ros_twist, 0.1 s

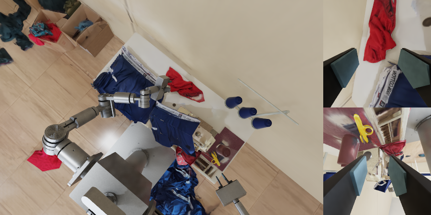R 357 -476 149, 31 70 -65, -92 40 -1, 34. L 613 168 139, 55 -17 -82, -83 -24 -51, 65. Camera 369 26 1308, 9 7 -99, 63 -78 0

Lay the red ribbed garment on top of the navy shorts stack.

right_twist: {linear: {x: 0.000, y: 0.000, z: 0.000}, angular: {x: 0.00, y: 0.00, z: 0.00}}
right_gripper: {position: 0.033}
left_twist: {linear: {x: 0.004, y: -0.002, z: -0.053}, angular: {x: 0.08, y: -0.03, z: -0.13}}
left_gripper: {position: 0.066}
